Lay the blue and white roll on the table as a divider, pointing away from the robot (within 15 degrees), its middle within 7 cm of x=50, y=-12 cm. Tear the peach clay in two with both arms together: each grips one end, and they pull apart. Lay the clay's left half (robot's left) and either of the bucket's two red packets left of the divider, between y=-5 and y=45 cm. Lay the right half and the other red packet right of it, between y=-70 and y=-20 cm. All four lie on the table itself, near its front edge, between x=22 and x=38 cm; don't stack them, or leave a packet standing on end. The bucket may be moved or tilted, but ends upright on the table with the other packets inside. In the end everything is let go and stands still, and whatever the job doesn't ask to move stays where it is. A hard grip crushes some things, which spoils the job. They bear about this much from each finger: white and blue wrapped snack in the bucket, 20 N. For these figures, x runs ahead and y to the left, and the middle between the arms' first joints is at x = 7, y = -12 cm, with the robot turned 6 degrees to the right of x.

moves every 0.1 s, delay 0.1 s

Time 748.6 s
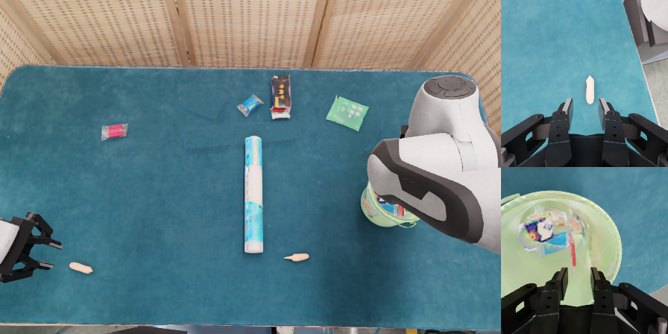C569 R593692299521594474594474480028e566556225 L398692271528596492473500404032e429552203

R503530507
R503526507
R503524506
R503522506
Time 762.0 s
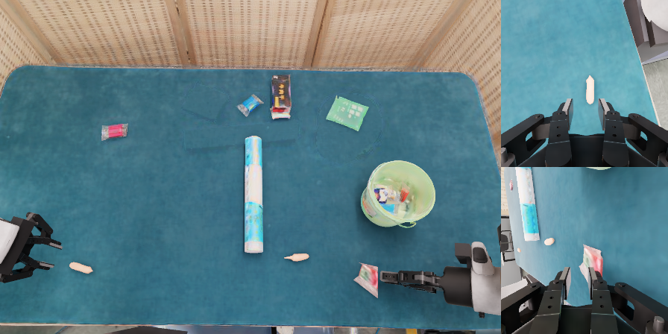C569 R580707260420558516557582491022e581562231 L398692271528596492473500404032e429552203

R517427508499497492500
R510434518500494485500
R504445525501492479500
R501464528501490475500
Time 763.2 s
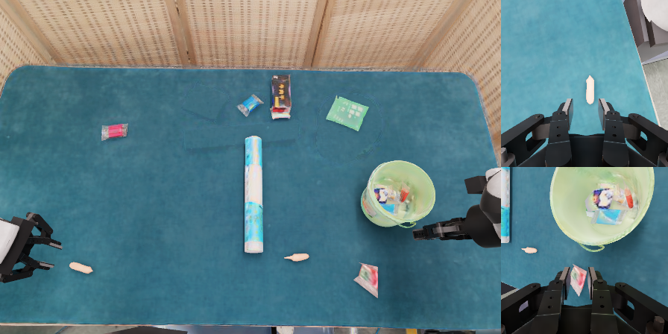C569 R590680280462592505592537513022e566551194 L398692271528596492473500404032e429552203

R505494530502489474500
R505493531502490474500
R505493532502490474500
R505492533502490474500
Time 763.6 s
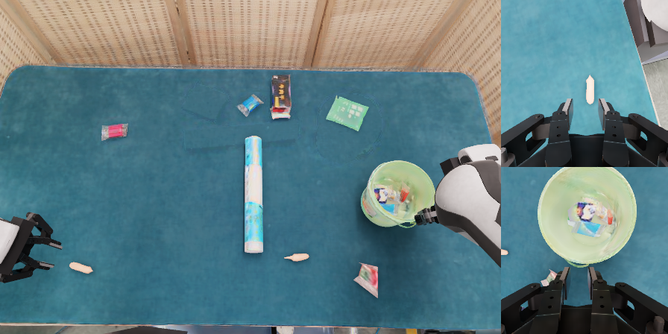C569 R593678288487599504596512524022e564551194 L398692271528596492473500404032e429552203

R506492534503489474500
R508493536503489474500
R510494537503490474500
R511497539502490475500
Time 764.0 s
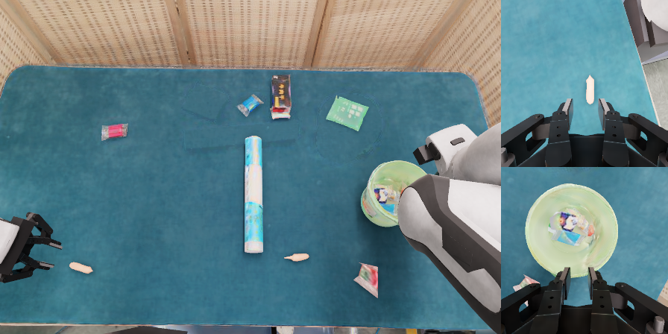C569 R593675296513599506593486534022e561551196 L398692271528596492473500404032e429552203

R510500542502490476500
R507504536501493483500
R505515530501495489500
R504521524500497493500
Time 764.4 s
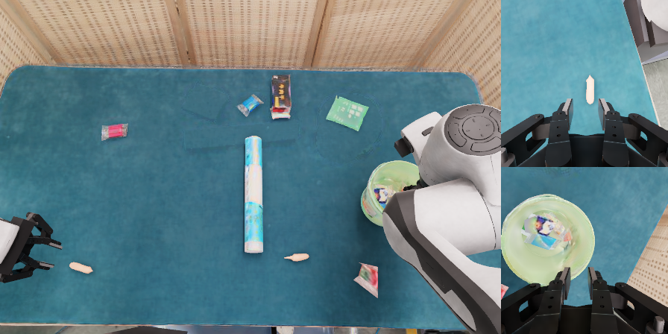C569 R596672303534594510584465542022e560551199 L398692271528596492473500404032e429552203

R504524521500497495500
R503524519500498496500
R501521519501498496500
R501519518501498497500
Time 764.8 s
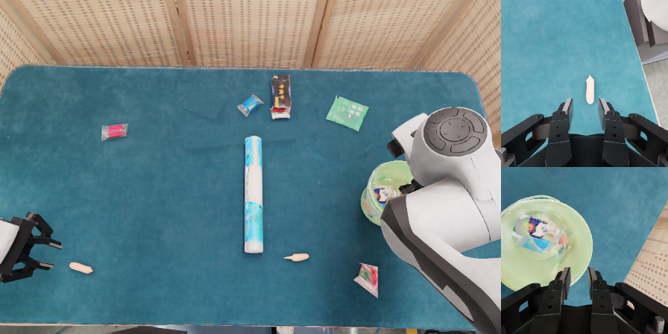C569 R597677305538592510581461544022e561551205 L398692271528596492473500404032e429552203

R500518518501498497500
R500517517501498497500
R500517517501498497500
R499515516
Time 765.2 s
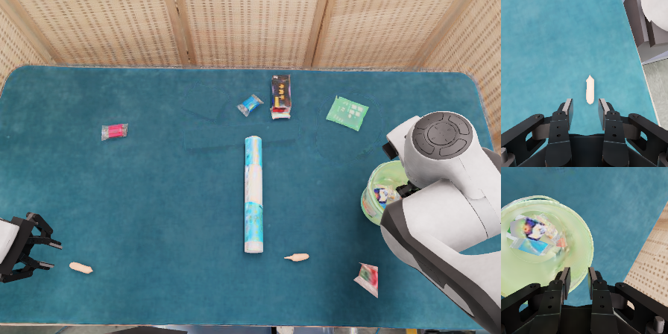C569 R597680306541591511580459544022e562552208 L398692271528596492473500404032e429552203

R499512516
R499510515
R499508515
R499508514
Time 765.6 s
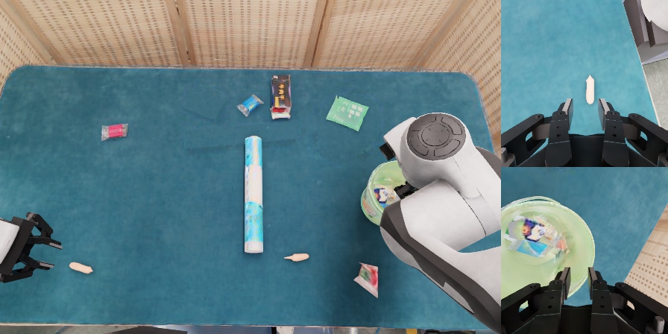C569 R597681307541590511579459545022e562552210 L398692271528596492473500404032e429552203

R499508514
R499508512
R499507508
R500504505
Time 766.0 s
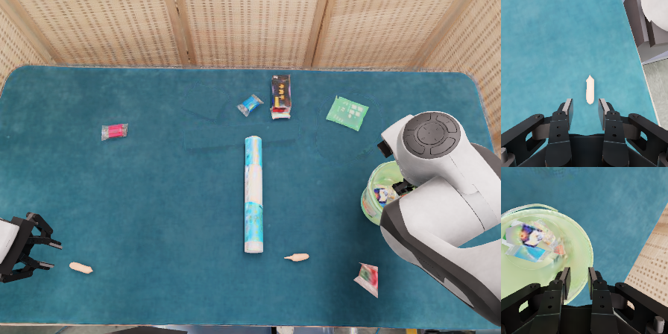C569 R597682309542590512578458545022e563553213 L398692271528596492473500404032e429552203

hold
R500498499
R500496498
R500497497
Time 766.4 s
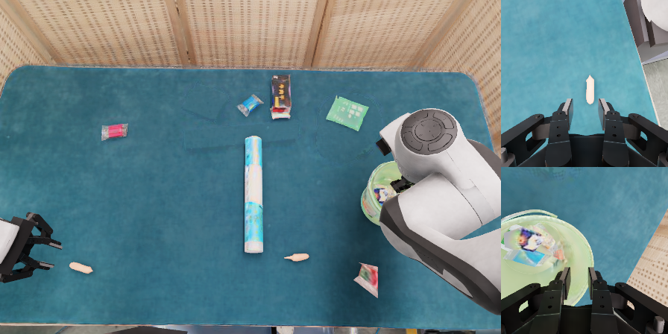C569 R597684311541590512579458545022e564553215 L398692271528596492473500404032e429552203

R500497497
R500497497
R500497497
R500497497
R500497497
R500497497
R500497497
R499498497
R499499497
R499500498
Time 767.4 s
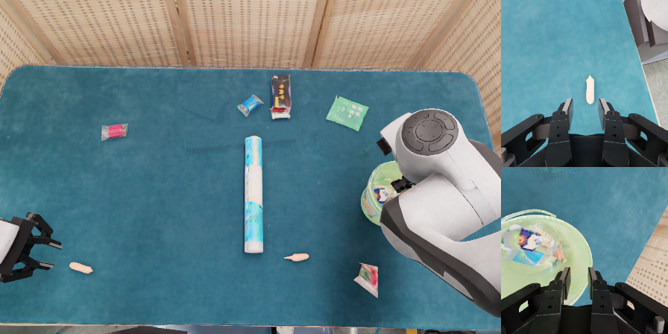C569 R597683311542590512578457545022e564553214 L398692271528596492473500404032e429552203

hold
hold
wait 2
R499513501501498499500
R497526501501496498500
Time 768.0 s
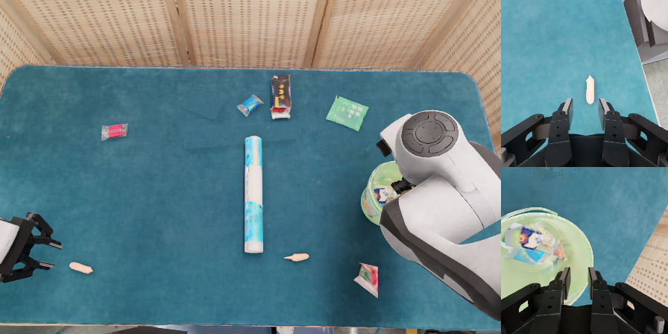C569 R597683310542590512578457545022e563553214 L398692271528596492473500404032e429552203

R496537501501496499500
R496546501
R498539503
R501537506
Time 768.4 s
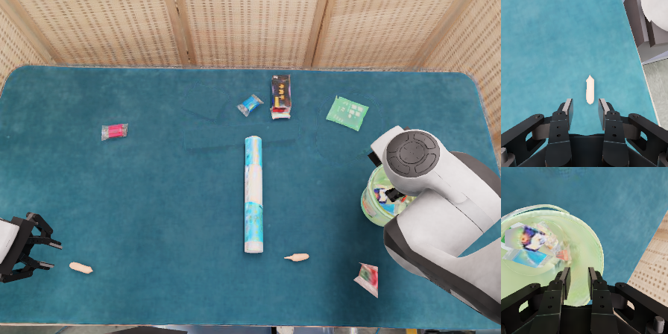C569 R596689309544588516575454547022e564554217 L398692271528596492473500404032e429552203

R503533508
R505530511
R505524511
R505523511
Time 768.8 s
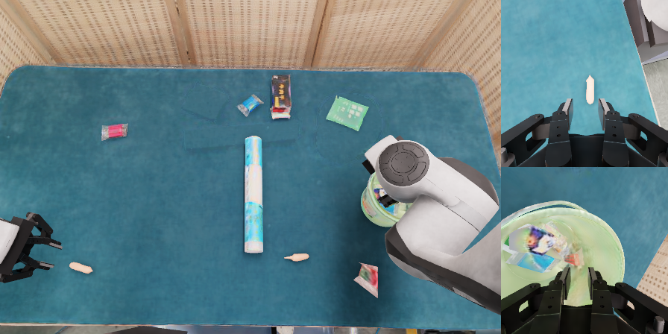C569 R595696308544589516575455548022e567555223 L398692271528596492473500404032e429552203

R504522511
R504521510
R504521509
R504522509
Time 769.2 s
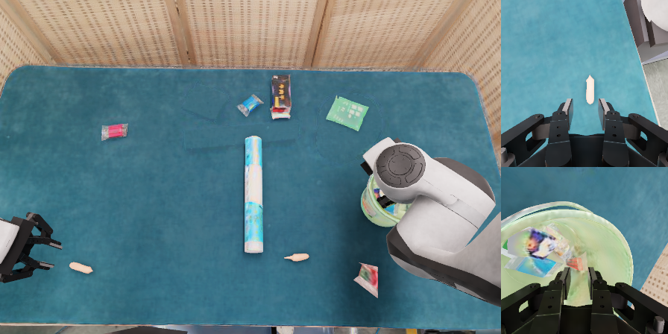C569 R595699308544589516575454548022e568557226 L398692271528596492473500404032e429552203

R503524508
R503525507
R502525506
R502522506
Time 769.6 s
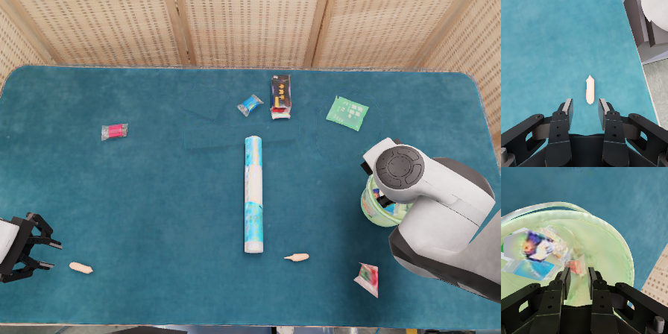C569 R596700309544588517575454547022e568557227 L398692271528596492473500404032e429552203

R502518507
R502514508
R502512508
R501511507
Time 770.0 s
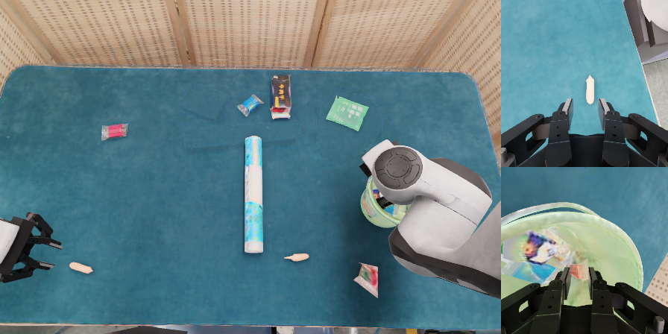C569 R596703309543589516575455548022e569559230 L398692271528596492473500404032e429552203

R501509506
R500505504
R499501503
R499497501
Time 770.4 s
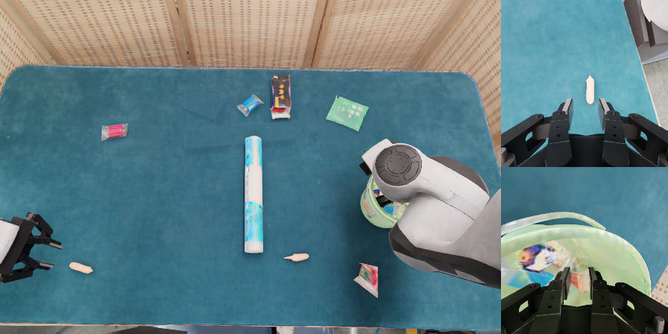C569 R596706310542589515576456548022e570560233 L398692271528596492473500404032e429552203

R500496500
R501496498
R501496498
R501496498
R501496498
R501496498
R501496498
R501496498
R500496498
R500497498
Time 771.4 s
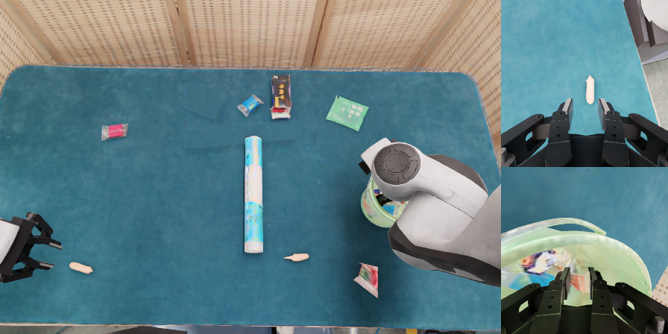C569 R596706311542589515576456548022e570561234 L398692271528596492473500404032e429552203

R500498497
R500499496
R500500496
R500501497
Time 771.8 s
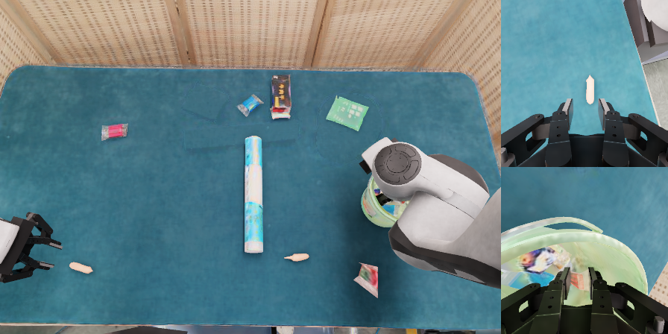C569 R596705311543589515576456548022e570560233 L398692271528596492473500404032e429552203

hold
hold
hold
hold
R500501501500500500478
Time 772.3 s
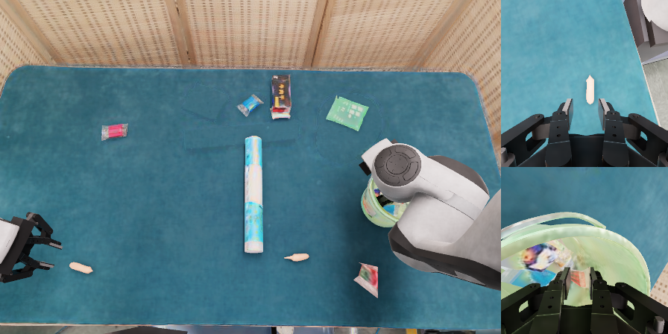C569 R596705310543589515576456548022e570560232 L398692271528596492473500404032e429552203

R500500501500500500478
R500500501500500500479
R500501501500500500494
R500501501500500500494
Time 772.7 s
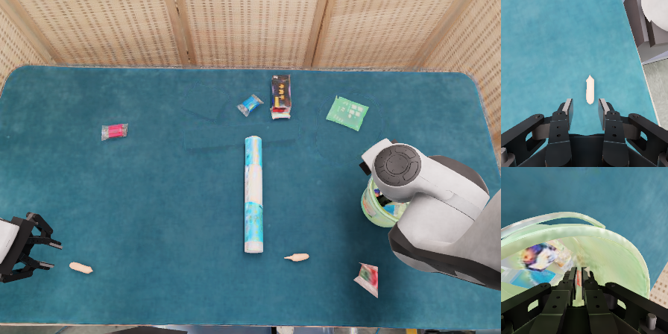C569 R596705310543589515576456548006e570560232 L398692271528596492473500404032e429552203

R500501501500500500494
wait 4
R500490501
R500478501
R500457500
R499438499
R498424496
R497418492
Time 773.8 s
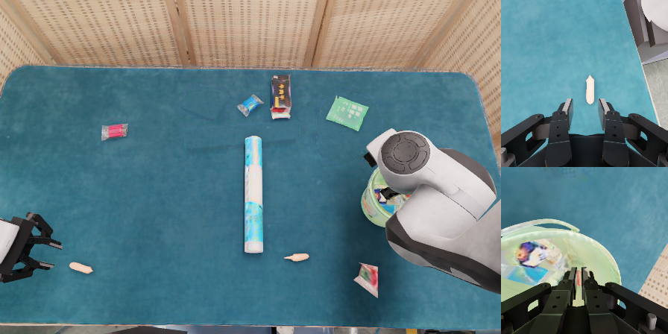C569 R597696313543589515576456547006e568557226 L398692271528596492473500404032e429552203

R497440489
R496465488
R495488488
R494502490498500502494
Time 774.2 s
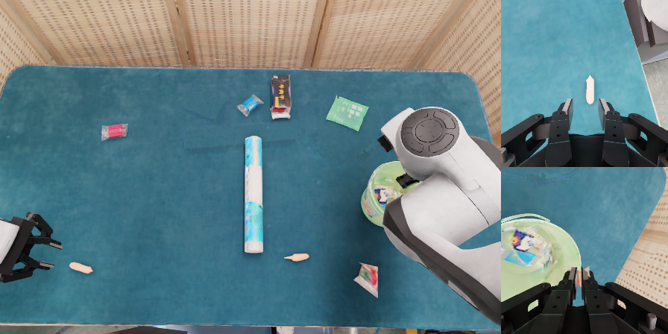C569 R598677312545588517575453547006e562552211 L398692271528596492473500404032e429552203

R494506494498500503494
R495504496498500502494
R496502499
R497500500
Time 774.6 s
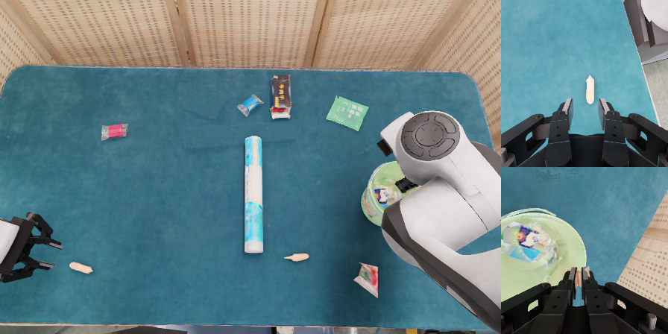C569 R597678310544589515575454547006e562552210 L398692271528596492473500404032e429552203

hold
hold
hold
hold
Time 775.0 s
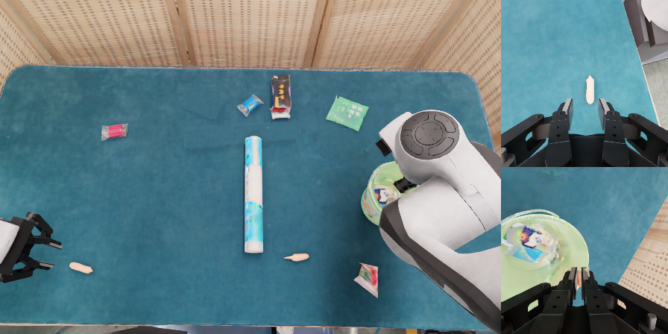C569 R596678310543589515576455548006e562552209 L398692271528596492473500404032e429552203

R500475501
R500451500
R486435496499500503494
R472427491499499506494
R459449485498499508494
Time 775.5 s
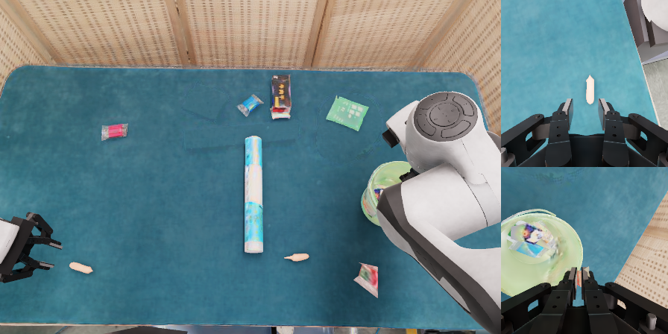C569 R596672310541590512577458548006e560551205 L398692271528596492473500404032e429552203

R454475482497499509494
R454498481496500510494
R467509485496500508494
R469514485496501508494
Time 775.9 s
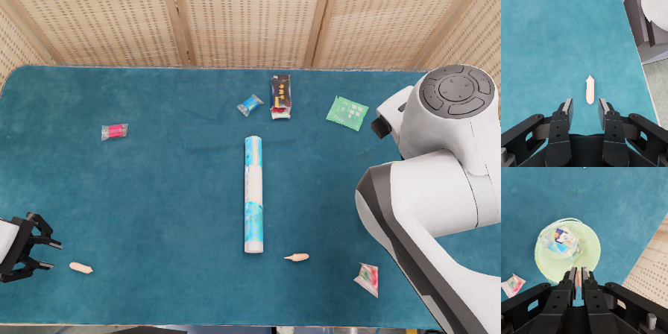C569 R581659306531595509581469550006e557551192 L398692271528596492473500404032e429552203

R468514485496501509494
R462515484495501510494
R469511488496500508494
R467511488496500508494
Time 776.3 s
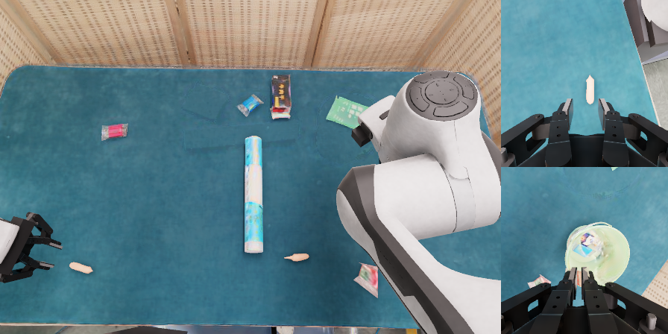C569 R570664302522598504584479551006e557551192 L398692271528596492473500404032e429552203

R466512487496501509494
R461515486495501511494
R469513489496501509494
R468513489496501509494
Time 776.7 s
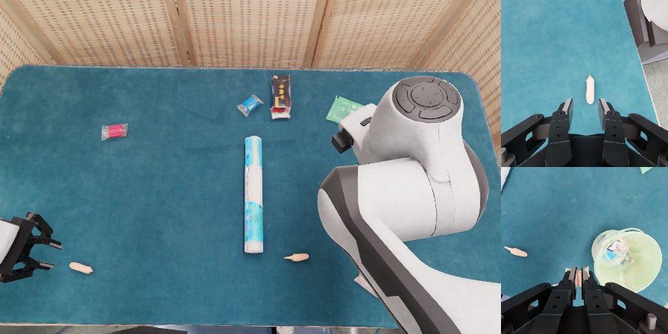C569 R558667298512599499585490551006e558551191 L398692271528596492473500404032e429552203

R467515489495501509494
R462517487494501511494
R470515491495501508494
R469517491495501508494
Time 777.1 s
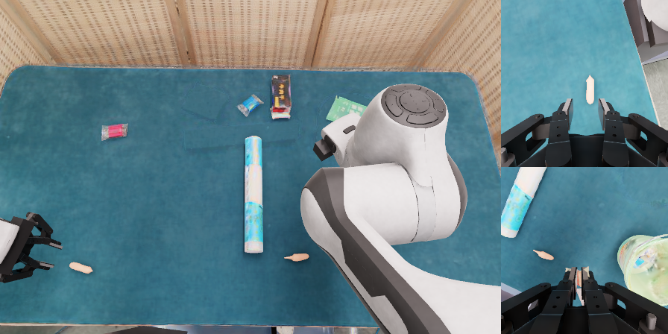C569 R547670293501600495586502551006e558551192 L398692271528596492473500404032e429552203

R467518491495501509494
R462519489494501511494
R470517492495501509494
R469518493495501509494
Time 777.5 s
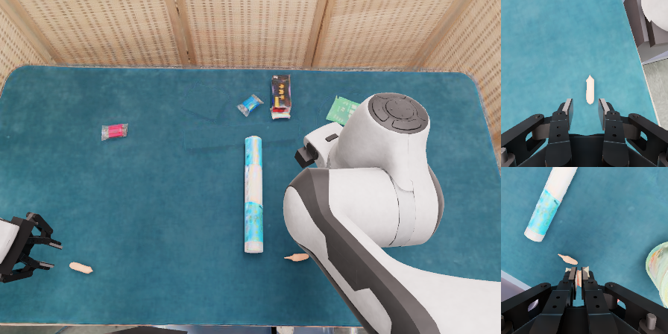C569 R536673289491599490585513550006e558551194 L398692271528596492473500404032e429552203

R467519493495501509494
R463520492494501511494
R471518494496501508494
R470519495496501508494
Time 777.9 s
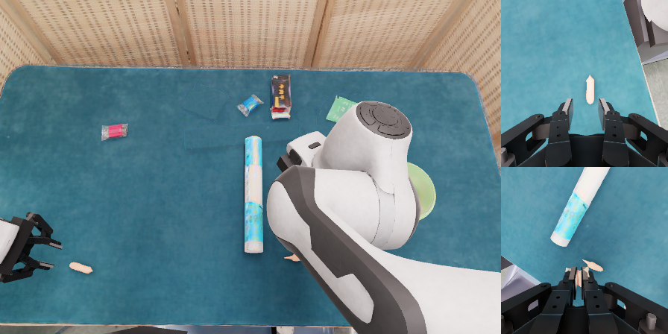C569 R525677285480597484583525549006e558551197 L398692271528596492473500404032e429552203

R468520495496502509494
R463521493495502510494
R471520496496501507494
R470521495496501507494
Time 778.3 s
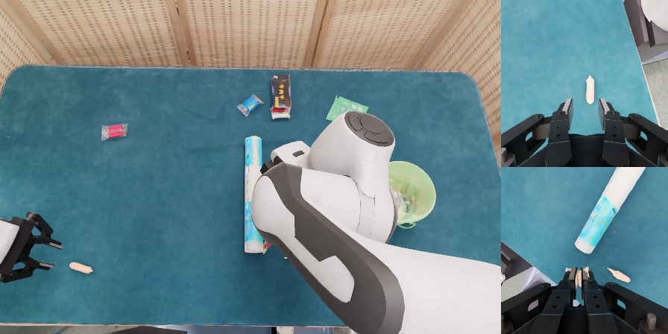C569 R515679281471593480581535547006e557551200 L398692271528596492473500404032e429552203

R467521495496501508494
R462522495495502509494
R470520498496501507494
R468521498496501507494
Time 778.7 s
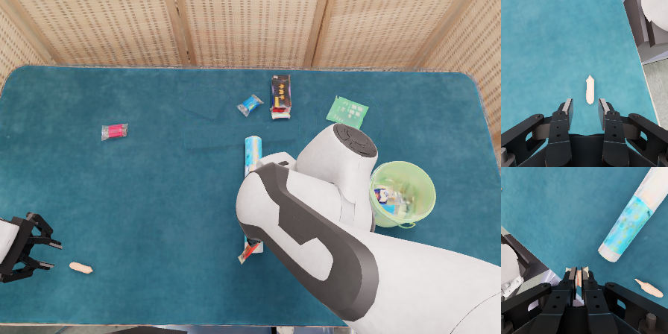C569 R503684276460588474576547544006e555552206 L398692271528596492473500404032e429552203

R465521498496501507494
R459522497496502509494
R467521499497501506494
R466522498496501506494
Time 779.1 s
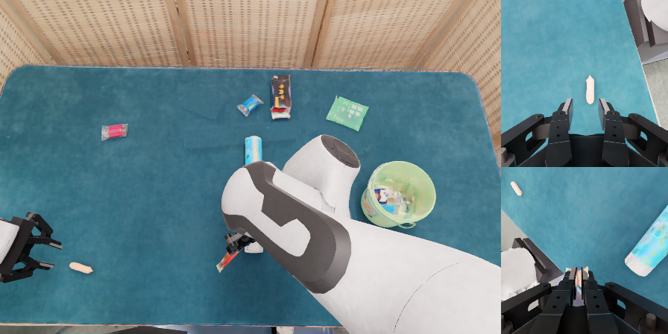C569 R492687273451582471571557541006e552553211 L398692271528596492473500404032e429552203

R465523498496501507494
R460524496495501508494
R467522498496501506494
R467525497495501506494
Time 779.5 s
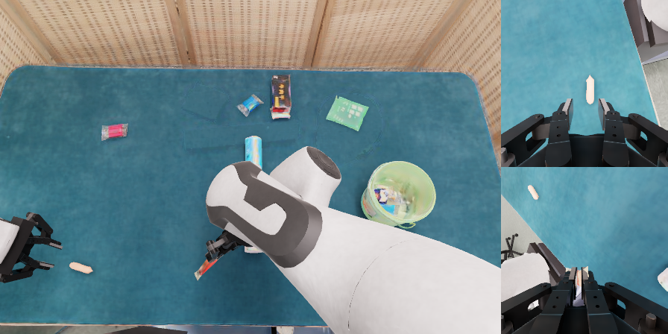C569 R481690269443576468565565538006e548555217 L398692271528596492473500404032e429552203

R465527497495501506494
R463528496495501507494
R469527497496500506494
R478531500497500503494
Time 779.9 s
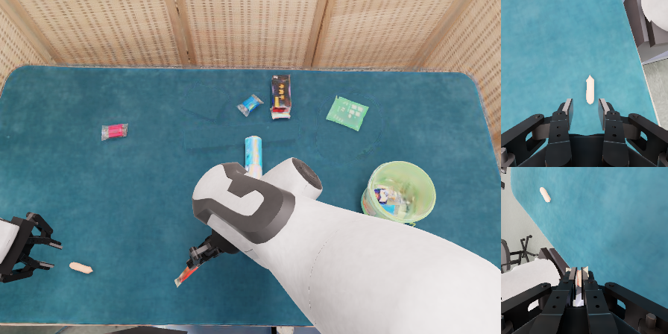C569 R471695266437569465560572535006e544558225 L398692271528596492473500404032e429552203

R487533503
R492533506498501500494
R495532507
R496529507
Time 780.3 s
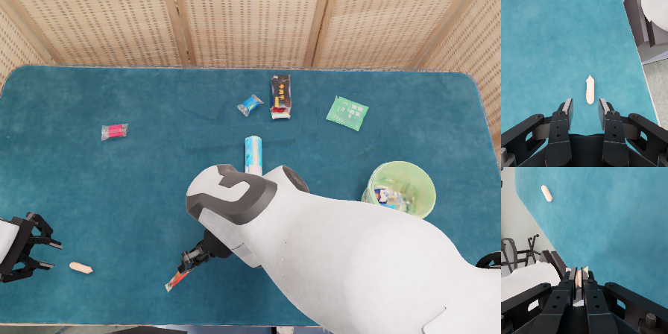C569 R466701264434566463556576533006e540561231 L398692271528596492473500404032e429552203

R497527507
R498524507
R498522506
R498521506501501499494
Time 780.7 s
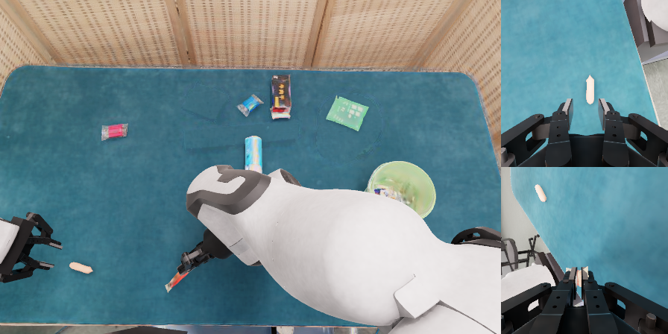C569 R465705264434565462556576533006e538564236 L398692271528596492473500404032e429552203

R498521506
R499520506
R500518506
R500515506
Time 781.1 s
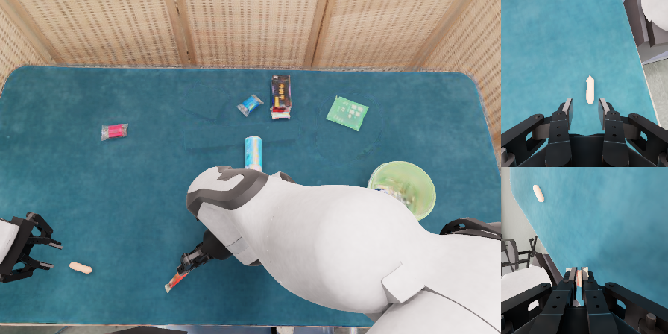C569 R465708264433564462555577533006e537566238 L398692271528596492473500404032e429552203

R501513506
R501512506
R501510505
R500508503
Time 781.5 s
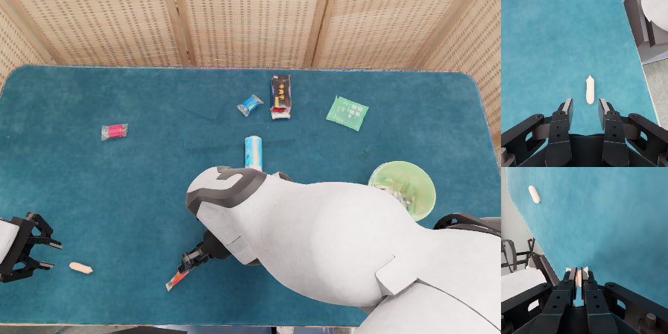C569 R465709265434565463556576533006e537566239 L398692271528596492473500404032e429552203

R500505502
hold
hold
R500498499
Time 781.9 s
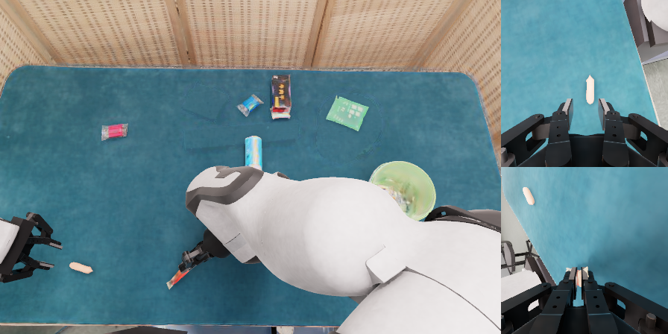C569 R465712266434566463557575532006e536568241 L398692271528596492473500404032e429552203

R501497499
R501498499
R501498499
R501498499
R501498499
R501498499
R501498500
R501498500500500500517
R501498500500500500517
R501498500500500500517
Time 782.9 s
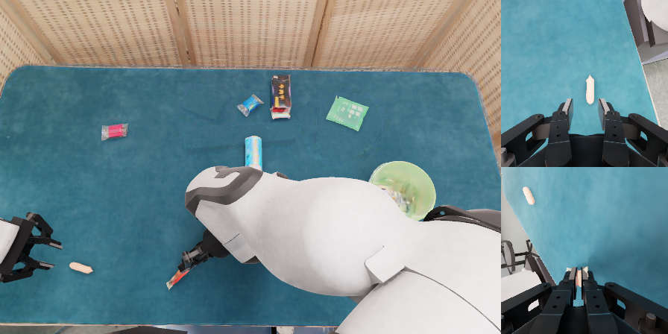C569 R464712266434566463557575533005e536568241 L398692271528596492473500404032e429552203

R501498500500500500506
R501498500
R502498500
R502498499
R502498499
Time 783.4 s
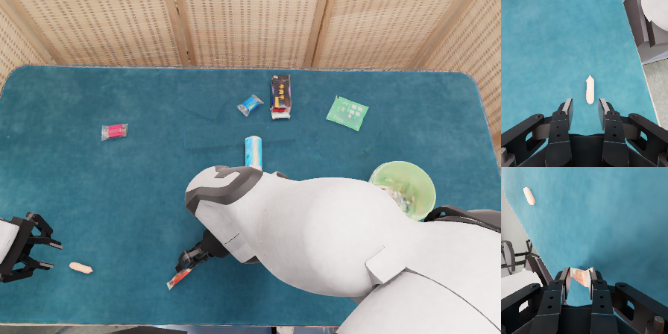C569 R464711266434566463557575533022e536568241 L398692271528596492473500404032e429552203

R502499499
R502500498
R502500498
R510492503
R517484508
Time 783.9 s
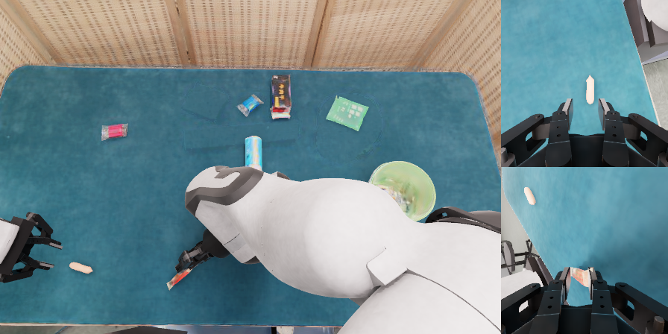C569 R465711266434566463557575533022e536567240 L398692271528596492473500404032e429552203

R523472512
R525462514
R519448510
R512438505
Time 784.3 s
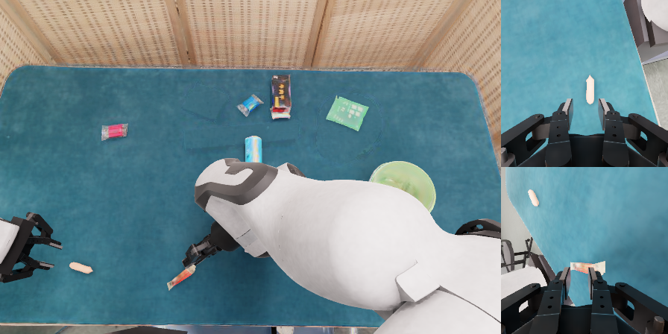C569 R469707269434566464557575534022e539565237 L398692271528596492473500404032e429552203

R506431499
R504428496
R504448495
R506470496
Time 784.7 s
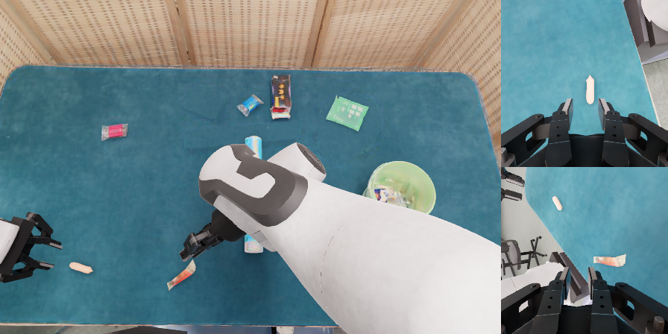C569 R471686271434565464556576533022e546557223 L398692271528596492473500404032e429552203

R507490497
R506502498497499498500
R505506500497499499500
R503504502497500499500
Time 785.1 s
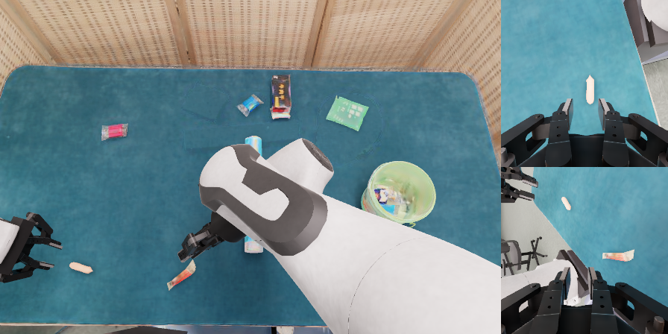C569 R472680269434566465557575534022e548554216 L398692271528596492473500404032e429552203

R501504503
R500504503
R498504502
R497503502
